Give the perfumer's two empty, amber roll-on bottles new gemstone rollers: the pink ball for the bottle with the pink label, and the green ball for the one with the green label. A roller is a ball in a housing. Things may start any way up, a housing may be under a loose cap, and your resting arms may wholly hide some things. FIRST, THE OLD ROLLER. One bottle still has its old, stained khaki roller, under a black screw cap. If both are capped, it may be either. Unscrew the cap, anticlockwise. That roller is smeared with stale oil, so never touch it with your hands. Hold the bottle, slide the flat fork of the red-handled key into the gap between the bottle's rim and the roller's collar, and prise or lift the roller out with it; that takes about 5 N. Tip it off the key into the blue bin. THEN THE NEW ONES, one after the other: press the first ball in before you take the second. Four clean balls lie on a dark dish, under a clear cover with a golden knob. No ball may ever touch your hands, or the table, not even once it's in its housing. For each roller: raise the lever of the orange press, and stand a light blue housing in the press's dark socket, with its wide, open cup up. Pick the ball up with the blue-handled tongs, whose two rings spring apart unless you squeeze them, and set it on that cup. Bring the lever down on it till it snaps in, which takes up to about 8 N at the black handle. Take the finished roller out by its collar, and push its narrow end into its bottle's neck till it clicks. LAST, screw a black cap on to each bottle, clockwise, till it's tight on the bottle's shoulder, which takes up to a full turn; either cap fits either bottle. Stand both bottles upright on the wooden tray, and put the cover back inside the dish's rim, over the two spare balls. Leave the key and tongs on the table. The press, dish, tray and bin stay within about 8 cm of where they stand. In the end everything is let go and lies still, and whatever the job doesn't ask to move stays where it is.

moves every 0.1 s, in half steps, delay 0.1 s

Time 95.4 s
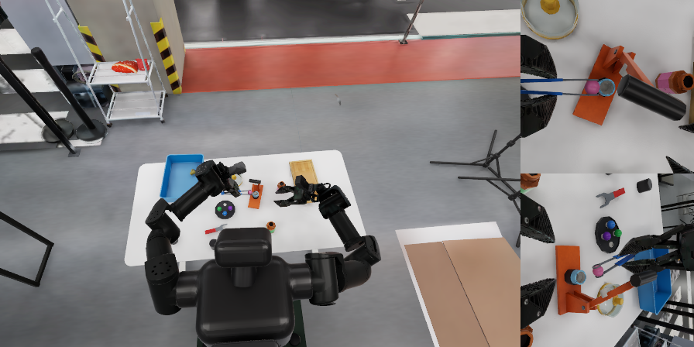C557 R519824418418554519523499597045e594772324 L479829428539592509524500403020e414759351

L533522509501500502490
L511518505
L506510498
L500506500498500501514
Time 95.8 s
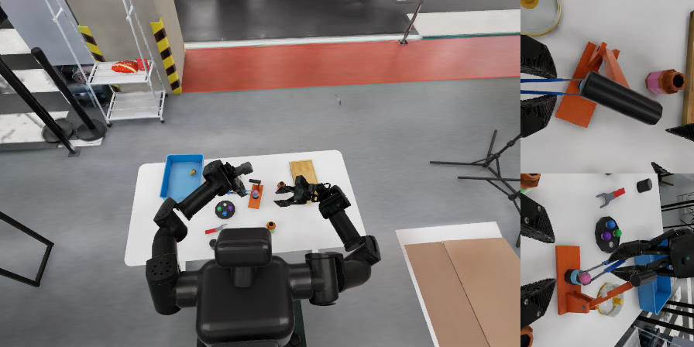C557 R519824418418554519523499597045e594772324 L483831429538592510524500403020e420759352

L500504500500500503508
L500502500501500502506
hold
hold
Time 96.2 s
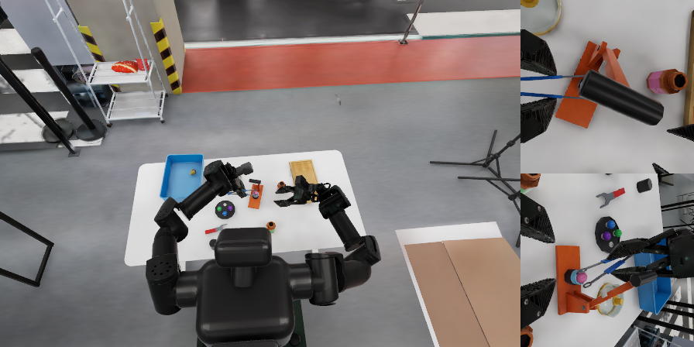C557 R519824418418554519523499597045e594772324 L483832429538592510524501403028e420759352

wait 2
L496484498
L492466499
L459462494
L428470487
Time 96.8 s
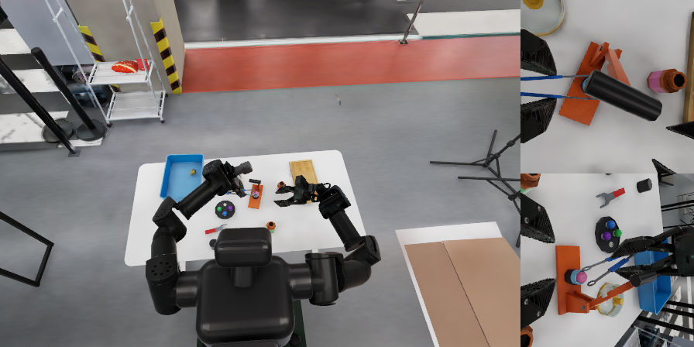C557 R519824418418554519523499597045e594772324 L480827428538592510524500403028e414759350

L391482473501496494500
L381486459502492486500
L369498452505488482500
L370508449506488481500
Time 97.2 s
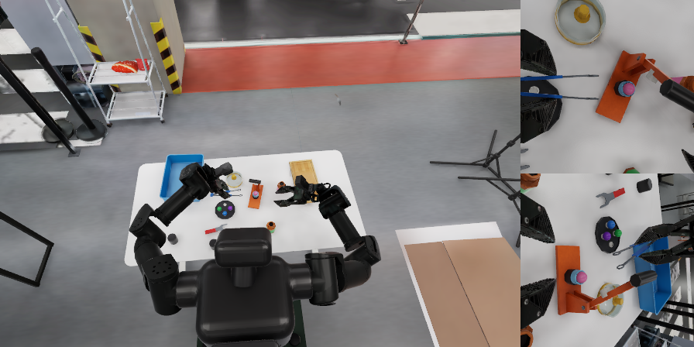C557 R519824418418554519523499597045e594772324 L456824422544589514529501404028e395760339

L371520448505486479500
L369526448505486479500
L369534448506486481500
L367540449507486483500
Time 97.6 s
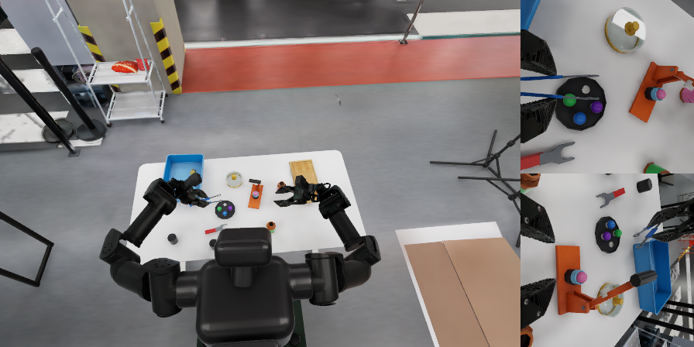C557 R519824418418554519523499597045e594772324 L431828412555580523537501407028e377761318

L371550448505486482500
L371558448503484483500
L398572459504488488500
L424584468503490493500e517536479
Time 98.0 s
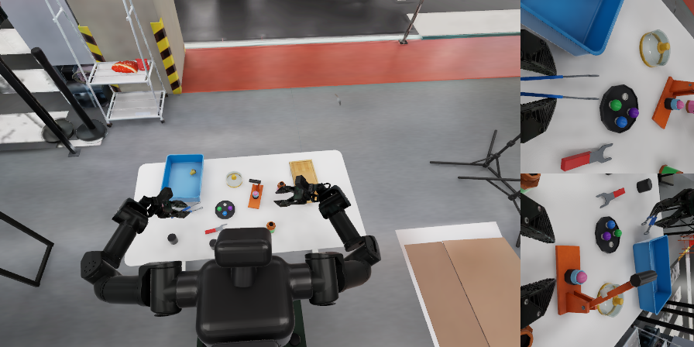C557 R519824418418554519523499597045e594772324 L407838404562572532545501411028e371760304

L467570481499494496500e524540496
L492550491
L501520502500500500526
L501508502500500500526
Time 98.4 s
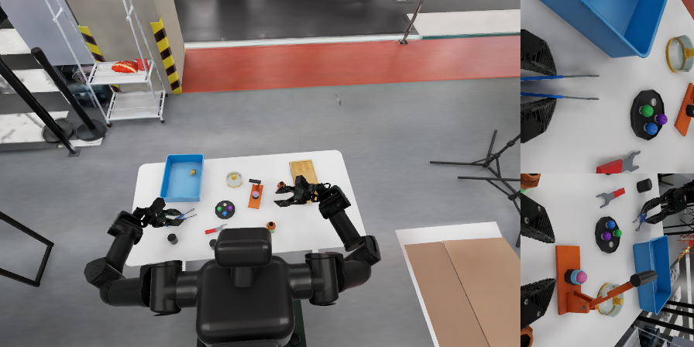C557 R519824418418554519523499597045e594772324 L403849401562571533547500412033e373764303

L502498503500500500520
L503500500500500500508
L504498502
hold
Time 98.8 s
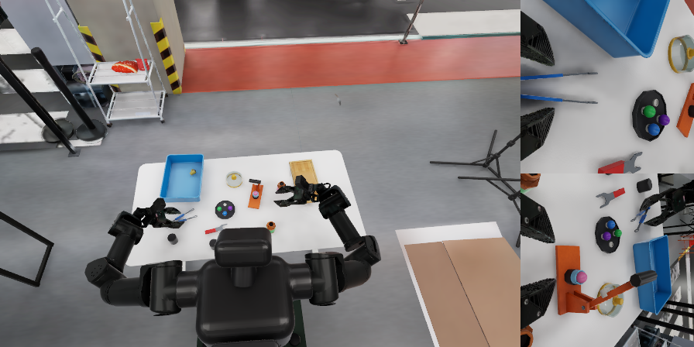C557 R519824418418554519523499597045e594772324 L403849402562571533547500412053e373765303

hold
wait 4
R487508502500498500460 L495478496
R472516505500498500460 L488454494
R445536509498498501464 L485420486500498500466
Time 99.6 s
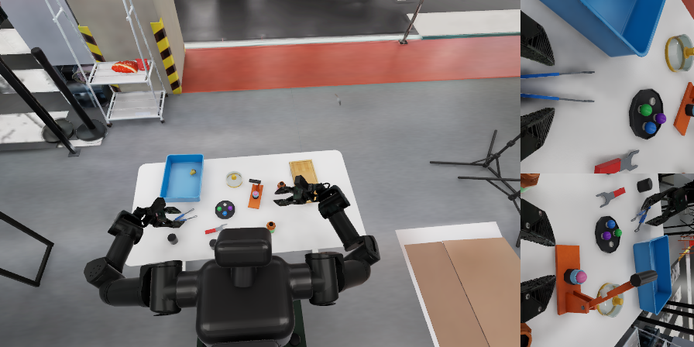C557 R517826419418554519522499598017e592774325 L403844401562571533547500412053e371760301

R430554515498500501484 L490398478500496500466
R424566514499498498500 L530392469498488504473
R429570513 L569396462496482505489
R449554511 L608404459493482505500
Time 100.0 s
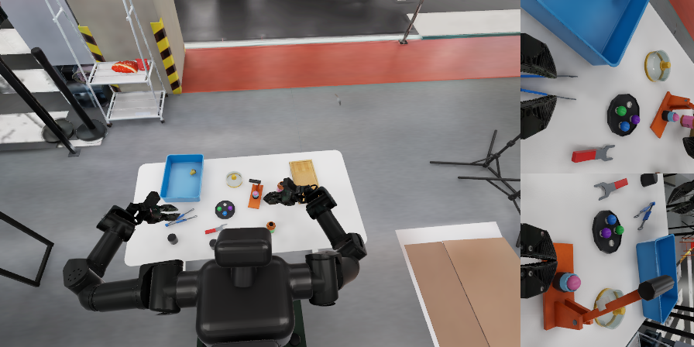C557 R503837422418555518521499598000e582778330 L407823398558571540557500418021e363746295

R467540506 L611412471495478506500
R489520505 L622416490496476505500
R496508501 L627420507498474504500
L640420534503472500500e569658588
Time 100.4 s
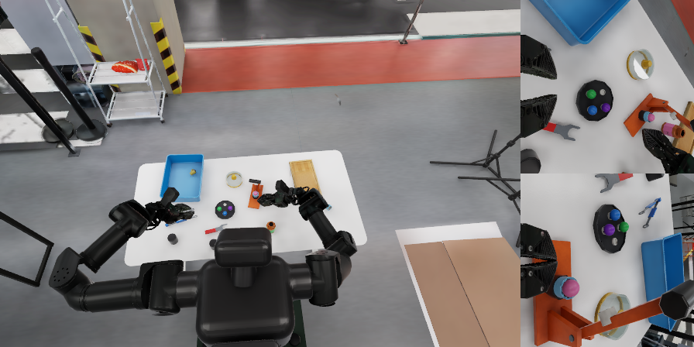C557 R499843422418555518521500598000e577779333 L429809394545577546573498432020e364743298

L639422549507472500500e602648629
L643430559506472498500
L641440563504468499500e607552643
L655452572502464499500e618532645
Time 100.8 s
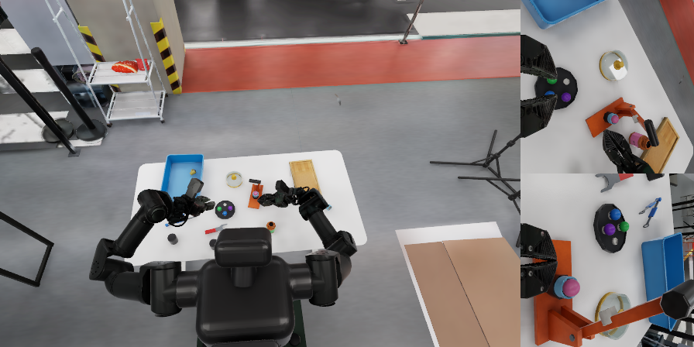C557 R499843422418555518521500598000e577779333 L451799403535575556585500448020e380764317

L667462579501462502500e634522643
L664486588501464502500e648518629
L653504586500472500500e646508601
L621520586500476500500
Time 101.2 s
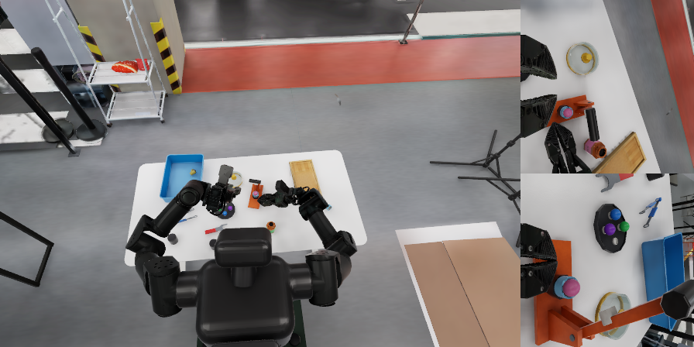C557 R499843422418555518521500598000e577779333 L480795420520574565595500470020e403768338

L599528590502478499500
L572530569502484499500
L549526549500488500500
L522516524500494500500e517482517
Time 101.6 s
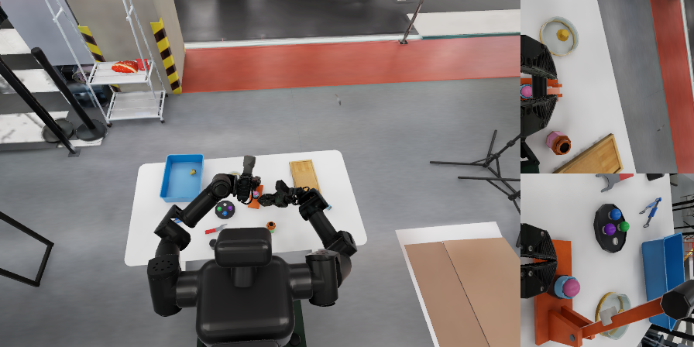C557 R499843422418555518521500598000e577779333 L496799435512572568598500483020e421767347

L507506507e498486511
L495502503
hold
hold
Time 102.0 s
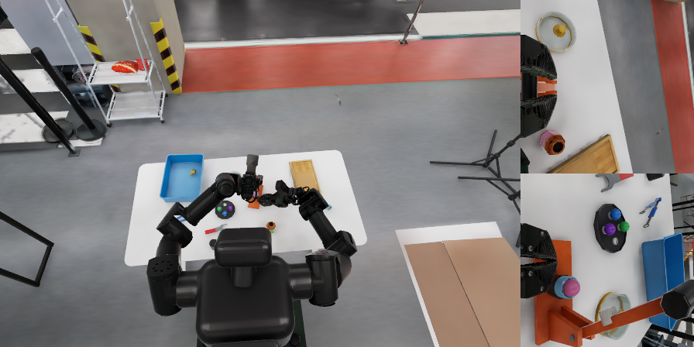C557 R499843422418555518521500598000e576780333 L497800436512572568599500483020e423766348

R490508502 L501516504
R481516504 L502530510
R475520503 L501530502
R479520505 L500522490
R488518504 L499522484496500501500e483496500
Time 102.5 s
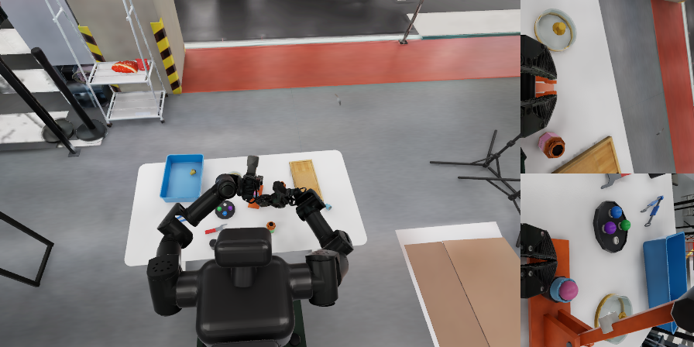C557 R495846423418555518521500598000e573780334 L497804436512572568599500483020e422766348

R497516502 L493530480e480496499
R507518495497500500500 L491532480
R512524486495502496500 L494536475497502502500
R517532483494502495500 L494536467501502502500
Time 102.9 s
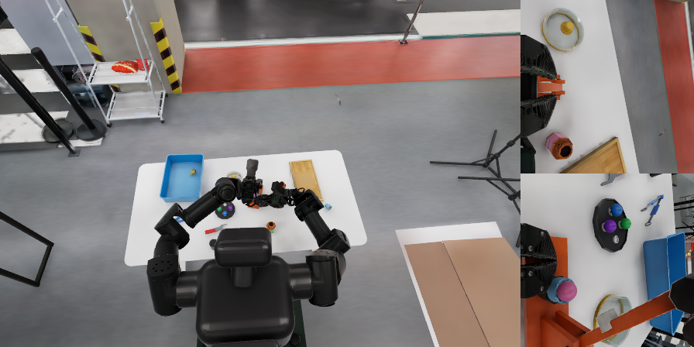C557 R494847424418554518521499598000e571780335 L496809433512573567599500483020e419768346

R521540478491502494500 L494532463507500500500
R520538479491502494500 L496534459510500498500
R520538479493502493500 L496536459510502498500
R520538479493502493500 L496538459509502499500e470524465
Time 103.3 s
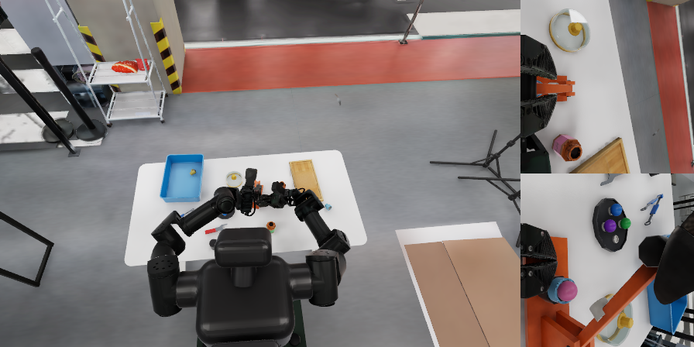C557 R494847424418554518521499598000e571780335 L495813428512567573599500483020e415773340

R520538479491502494500 L495538462509502499500
R520538479491500494500 L498540465509502499500
R520538479491500494500 L498544465509502499500
R519538482493502493500 L496546466509500499500
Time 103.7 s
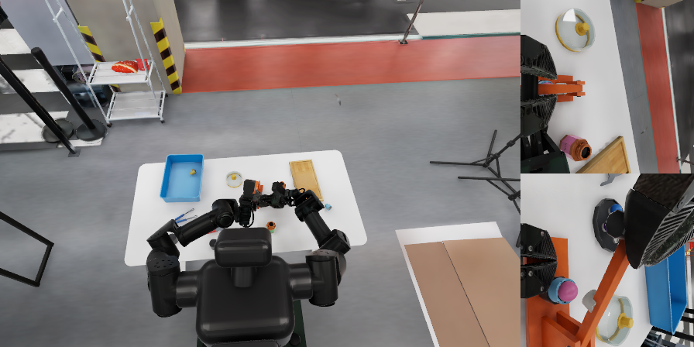C557 R494847424417553518521500598000e571780335 L494818423513560579599501483020e410777334

R519538482493502493500 L497548468507500500500
R519538482493502493500 L497548471507502500500
R519538482493502493500 L496548473509502499500
R519538482493502493500 L494552475509500499500
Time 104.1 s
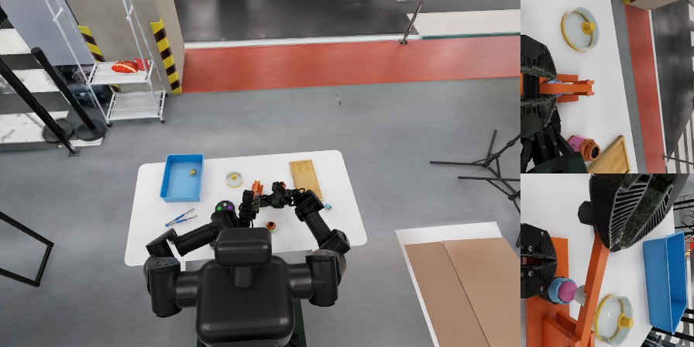C557 R494847424417553518521500598000e571780335 L494824419514552584598501483020e408781328

R519538482493502493500 L494556477507500500500
R519538482493502493500 L493558480506500501500
R519538482493502493500 L492556481506500501500
R519538482493502493500 L492558481503500500500
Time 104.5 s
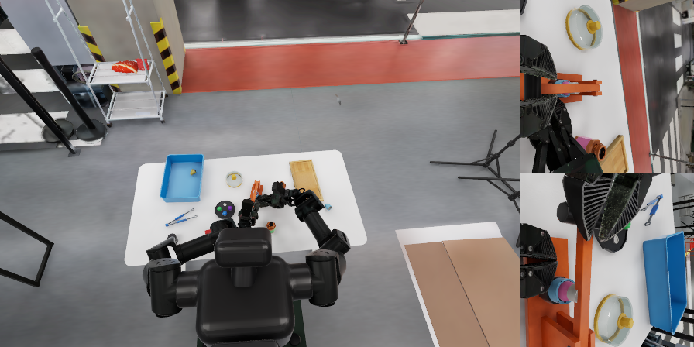C557 R494847424417553518521500598000e571780335 L493831418515545588598501483020e408784323

R519538482493502493500 L492558481503500500500
R519538482493502493500 L492548481e507514475
R519538482493502493500 L491546480493500505500
R519538482493502493500 L490546478490500507500
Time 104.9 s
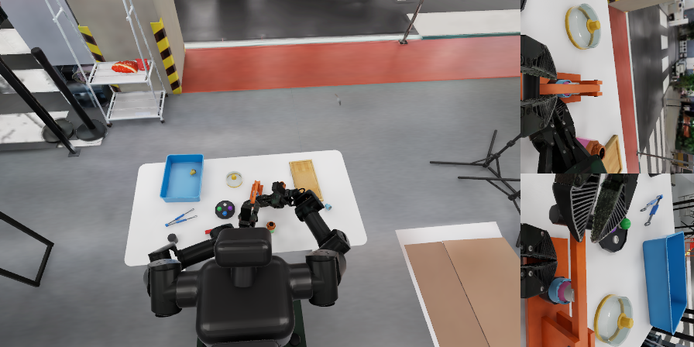C557 R494847424417553518521500598000e571780335 L493832418516539591599499483020e409786320

R519538482493502493500 L491546477490500507500
R519538482493502493500 L495528486492500503500
R519538482493502493500 L500510493494500502500
R519544475492502491500 L500496490496500501500
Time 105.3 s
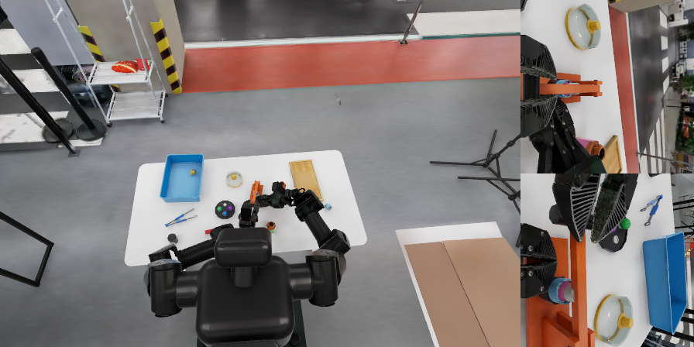C557 R494847424417553518521500598000e571780335 L493832418515540590599500483020e409786320

R520552469489502491500 L502480489500500500500
R521558464489500491500 L496472466
R522566458486500490500 L493472444
R523564460486500490500 L491508445512502496486
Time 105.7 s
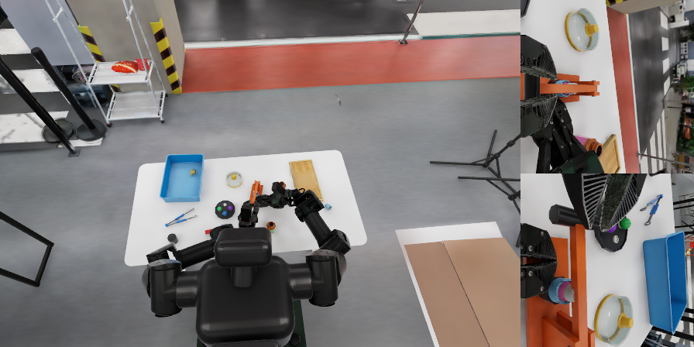C557 R494847424417553518521499598000e571780335 L492827412515539591599500484020e408786317

R523564460486500490500 L491536460525502494486
R523564460486500490500 L485578469529500497490
R523564460486500490500 L488588476532500497500
R523564460486500490500 L496570508519498499500e564530473
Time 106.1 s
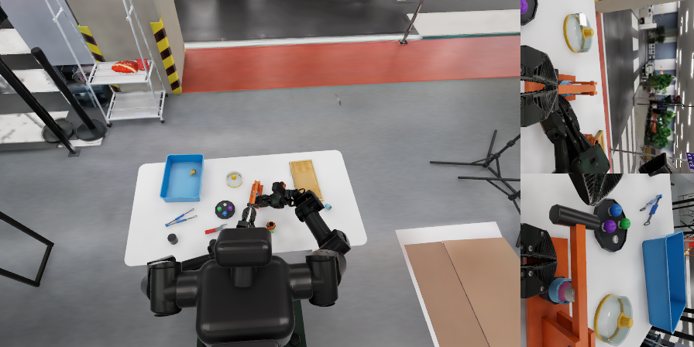C557 R494847424417553518521499598000e571780335 L491834408518515597598499482004e410790311

R523564460488500489500 L500548542e556516500
R523564460488500489500 L501512560
R523564460486500488500 L500506556
R523564460486500488500 L500494534
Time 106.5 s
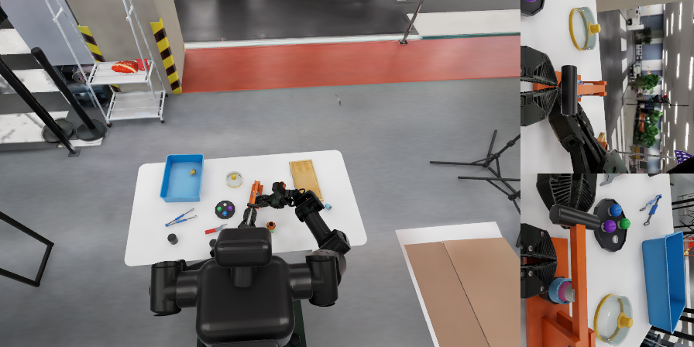C557 R494847424417553518521500598000e571781335 L493841416517514598598500483003e419792310

R523564460488500489500 L497486517
R523564460488500489500 L500478510500500497500
R523564460488500489500 L502472510
R523564460488500489500 L503464515
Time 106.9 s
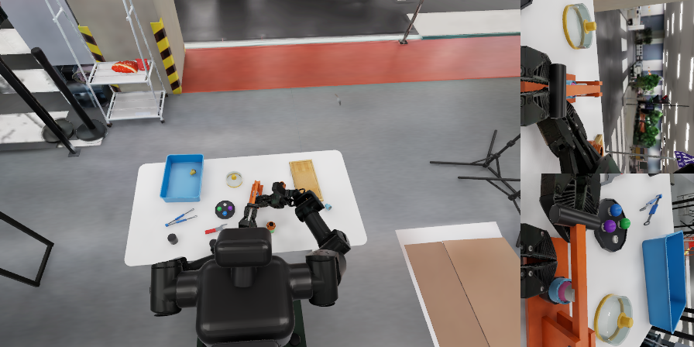C557 R494847424417553518521500598000e571781335 L493838418517515597598500483003e419792312

R523564460488500489500 L505458518502500496500
R523564460488500489500 L503456515496500498500
R523564460488500489500 L500456510490498500500
R523564460488500489500 L498448511487498499500
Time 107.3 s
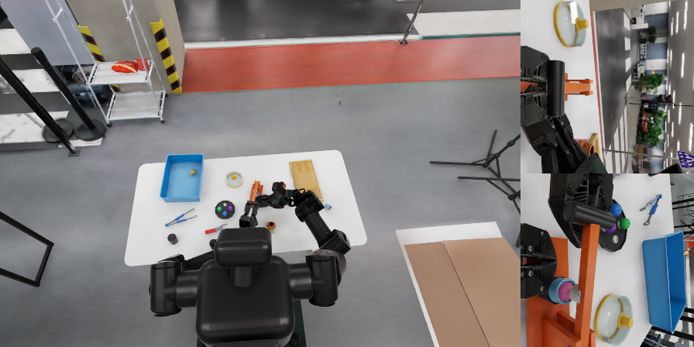C557 R494847424417553518521499598000e571781335 L494833420517519597599499483003e415790314

R523564460488500489500 L499448513487500499500
R523564460488500489500 L500446514488500501500
R523564460488500489500 L499450516488500501500
R523564460488500489500 L500450517488500501500
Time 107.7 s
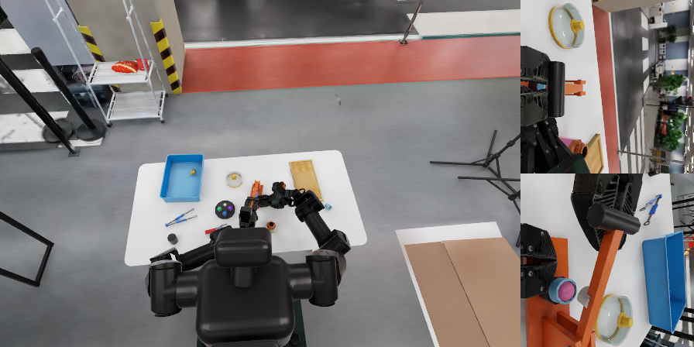C557 R494847424417553518521499598000e571781335 L494826421517531594599498483003e410787318

R523564460488500489500 L499450520487500502500
R523564460486500490500 L499450523487500502500
R523564460486500490500 L500448524488500501500
R523564460488500489500 L499452527488498501500
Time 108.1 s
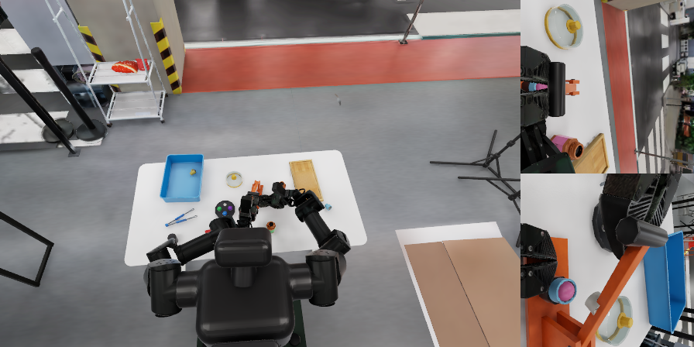C557 R494847424417553518521499598000e571781335 L494820423516542589598499482003e409783324

R523564460486500488500 L501452529488498501500
R523564460486500488500 L502452530487500502500
R523564460488500489500 L503454532487500502500
R523564460488500489500 L504454537488498501500e526482538
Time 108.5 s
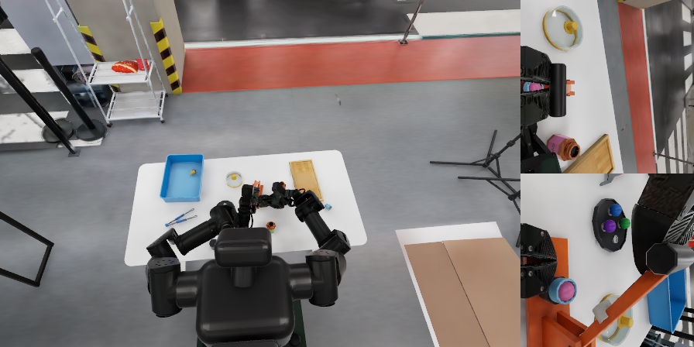C557 R494847424417553518521500598000e571781335 L495814427516553583598499482003e411780331

R523564460488500489500 L501460536487498502500e528482537
R517550469489500491500 L498486514491498501500
R513536476492500491500 L493506497497498500500
R506520488495498493500 L492528481496500501500
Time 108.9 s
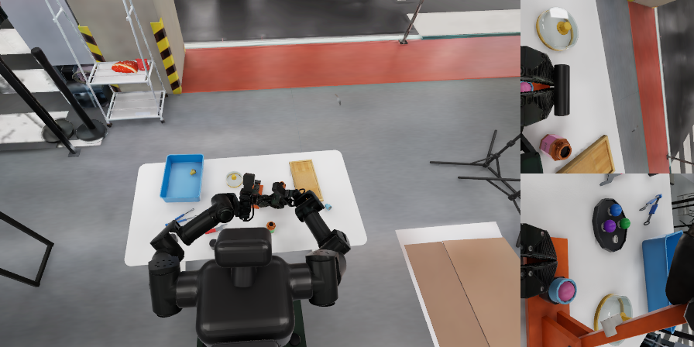C557 R494847424417553518522500598000e571780335 L495811430514558580599499483003e414778335

R500502500499498498500 L493538476494500502500
R500492500 L497524482
R502482499 L499512491
R502484499
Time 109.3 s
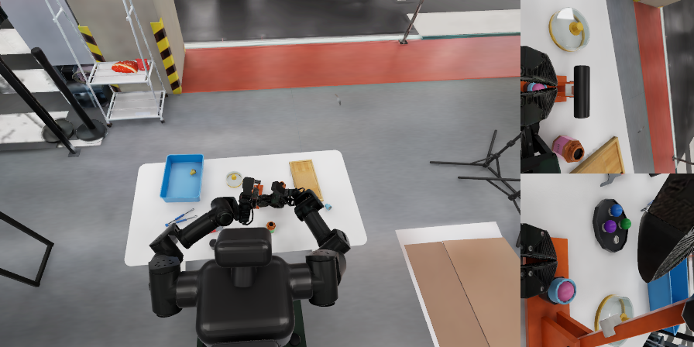C557 R494846423418555517521500598000e571780335 L494815427514561578599499483003e414779333

R502494499
hold
hold
hold
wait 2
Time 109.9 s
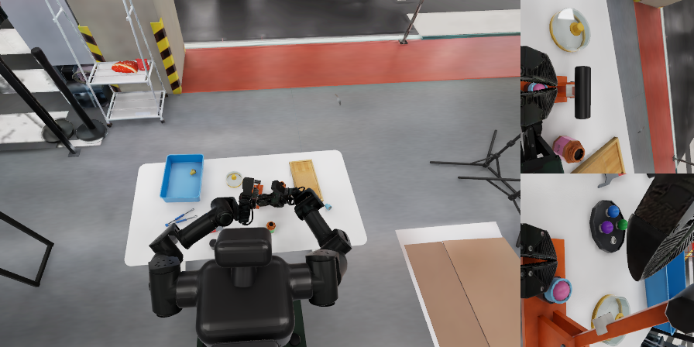C557 R494845423418554517521500598000e573780334 L494815427514561578599499483003e413779333

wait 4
R513490498 L497484482
R527480496 L494470463
R542468497503508500540 L491460448500504500540
R549460497501516502540 L484458443500504500540
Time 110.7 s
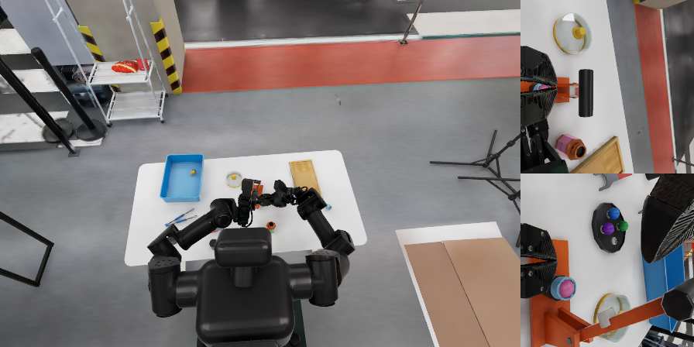C557 R499842423418554519523500597006e577780331 L493811420514561578599499483011e409779331

R535460508502532503540 L452482470498512501540
R516462520505548507530 L427508497497522500533
R498474511503542508518 L380528513498528504522
R499486506502532506510 L368530509498532504513
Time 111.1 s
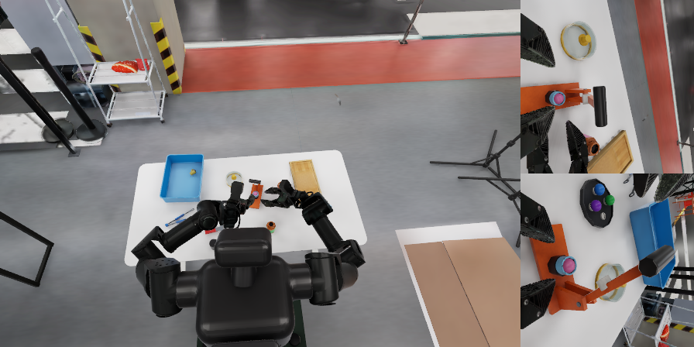C557 R505835427425551542549500587052e583782322 L480811416527562574595498467057e394773325

R495490503501516504500 L353534502497532507505e383426437
R494496499 L355536494496534505500
L355540484495534506500
L351544482495530506500
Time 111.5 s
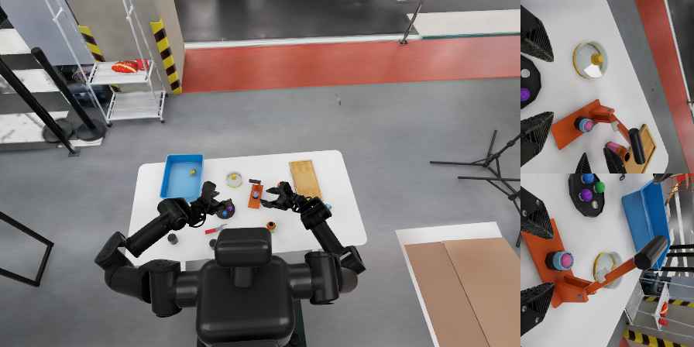C557 R504834427428550548555501583054e583784318 L453818415544564563583499444062e373758313

L356544476495532506500
L356550471495532506500
L357548466495530506500
L358548460495530506500
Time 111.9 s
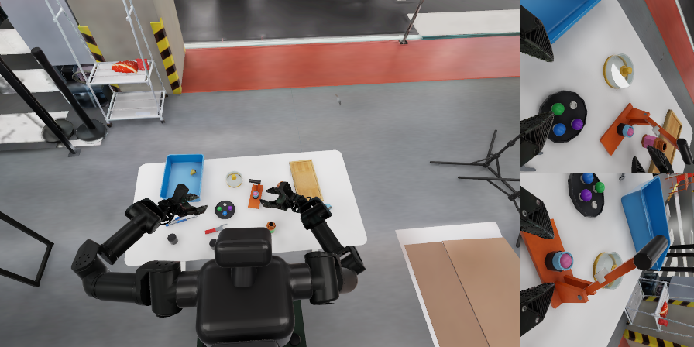C557 R504834427428550548555501583054e583784318 L426825410556567549565500424062e365747305

L363546454496528505500
L366544452496526505500
L397536457496520505500
L426526471498512504500e505516497
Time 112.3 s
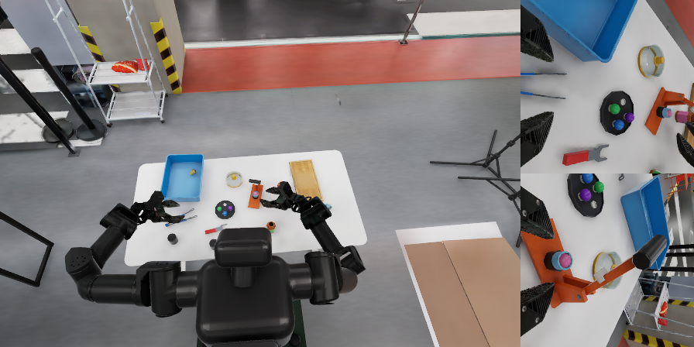C557 R504834427428550548555501583054e582784318 L402832400563570535549500413062e363745302

L468514486e505514497
L489506498
hold
hold
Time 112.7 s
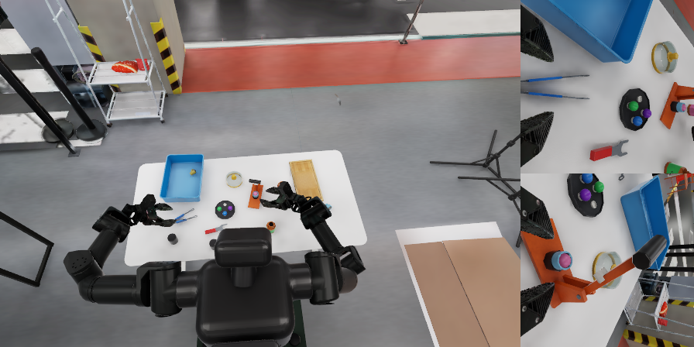C557 R504834427428550548555501583054e581784319 L398834398563570533546500411062e364747302

hold
R489510505
R478520513
R465530520
R459534526
R460530523
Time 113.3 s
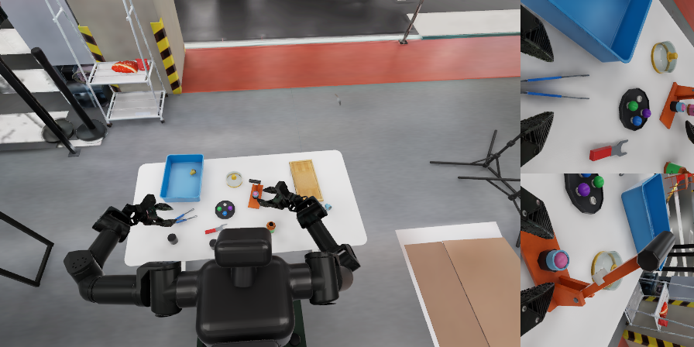C557 R498839431428550548555500583054e577785322 L398834399563570533546500411062e364747302

R468524520
R484512511502500499460
R493504505502500499460
R500502500500500500460
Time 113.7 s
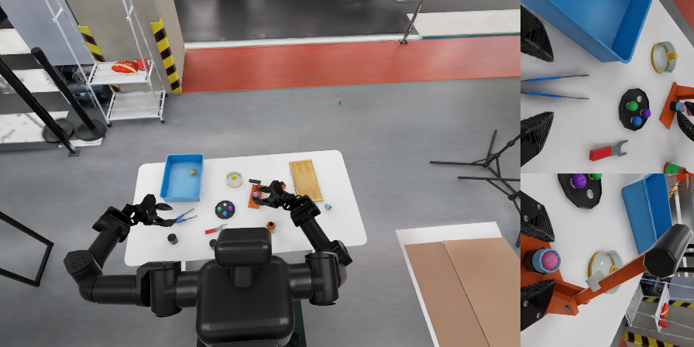C557 R494842434428550548555500583029e572786325 L398834399563570533546500411062e364747302

R500502500500500500472
R500502500500500500472
R499502498499500498472
hold
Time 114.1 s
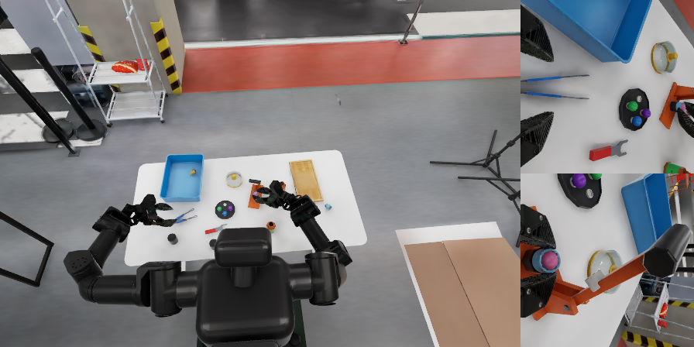C557 R494842434428550548555500583029e572786325 L398834399563570533546500411062e364747302

hold
hold
hold
R502490499
R502476499
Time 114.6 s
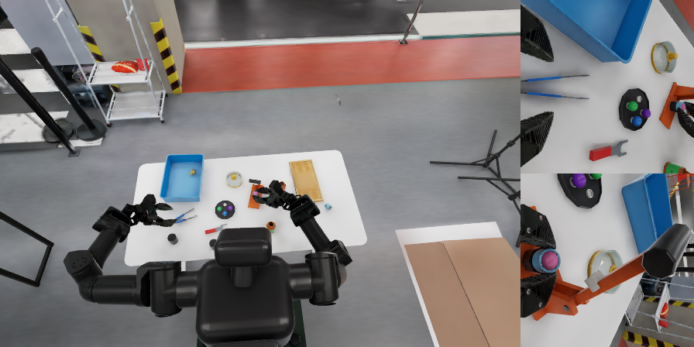C557 R494842434428550548555500583029e573785325 L398834399563570533546500411062e364747302

R509470496
R518470490
R546474475500502503490
R568472465501504502490
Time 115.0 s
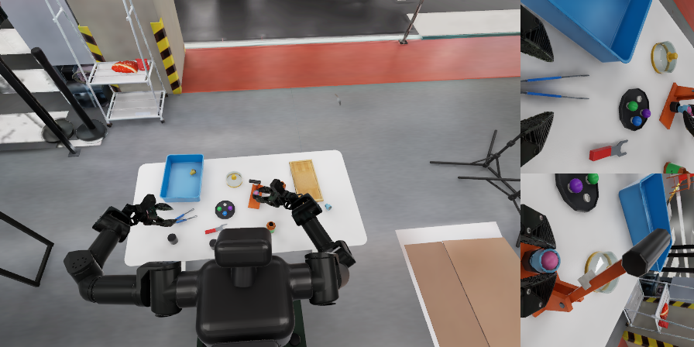C557 R497836431427550548555500584029e577784322 L398834399563570533546500411062e364747302

R576448486500512500490
R563422510500518500490
R570404541504528502490
R586414557504536502490
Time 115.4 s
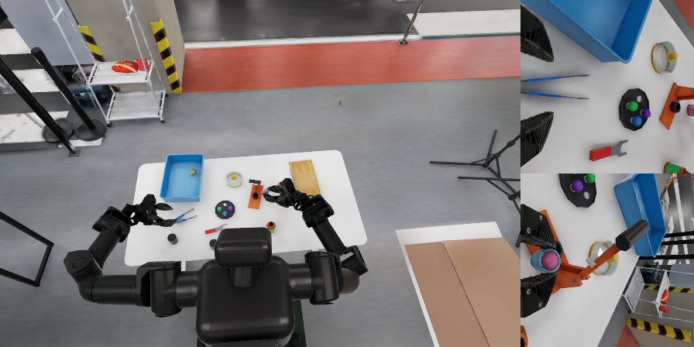C557 R512824432434550556565501576029e584783317 L398834399563570533546500411062e364747302

R594458561504540502490
R588492560504538502490
R561528538500528503490
R542536525498518501490
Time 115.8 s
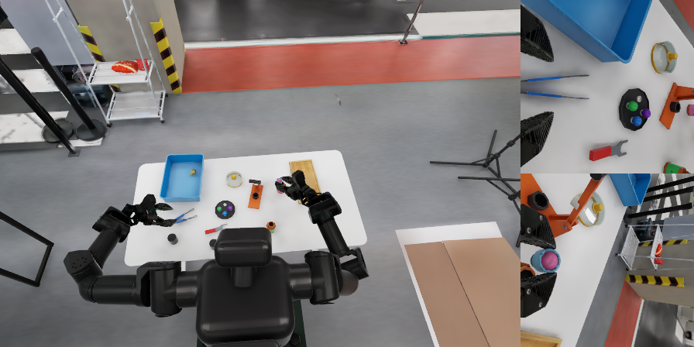C557 R528821443450549572582500557029e584784315 L398834399563570533546500411062e364747302

R520524511498508501490
R508508504
R502496503
R502496503
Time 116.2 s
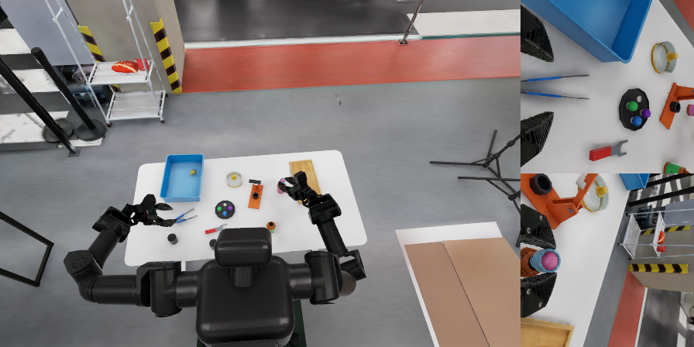C557 R530824444452549573584500554029e582785315 L398834399563570533546500411062e364747302

R502496503
R502496503
R501498502
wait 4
R499508506
R497518509
R495520506
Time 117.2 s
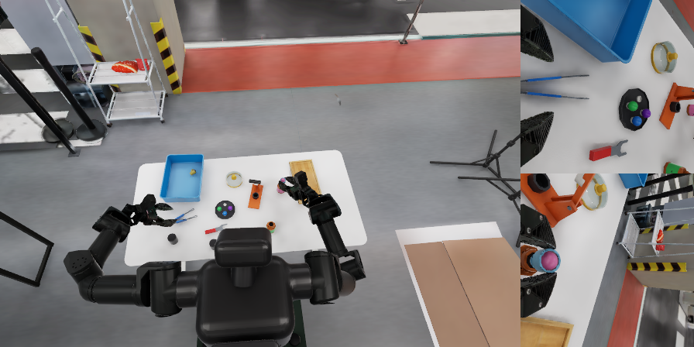C557 R531825445453549573584500554029e582785315 L398834399563570533546500411062e364747302

R496516501
R497512500
R497514500
R496510498
